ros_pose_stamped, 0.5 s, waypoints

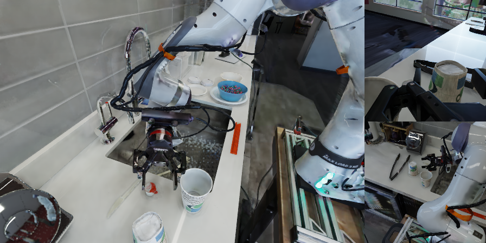R 441 342 309, -47 88 -12, 87 48 12, 72. Camera 321 553 692, 27 -75 -61, -92 -38 6
pose: {position: {x: 0.4409, y: 0.3424, z: 0.3091}, orientation: {x: -0.345, y: -0.664, z: -0.376, w: 0.546}}
gripper: {position: 0.0720}

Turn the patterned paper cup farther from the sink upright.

pose: {position: {x: 0.4411, y: 0.3859, z: 0.3073}, orientation: {x: -0.405, y: -0.663, z: -0.344, w: 0.526}}
gripper: {position: 0.0721}
